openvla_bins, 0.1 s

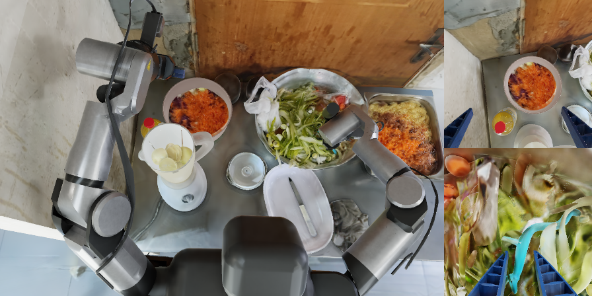R 378 -50 1225, 15 5 99, -7 100 -4, 29. L -162 -211 866, 8 -26 96, 98 18 -3, 101. Camera 1261, 1 -34 -94

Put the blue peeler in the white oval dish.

128 128 128 128 128 128 75 128 128 128 128 128 128 255
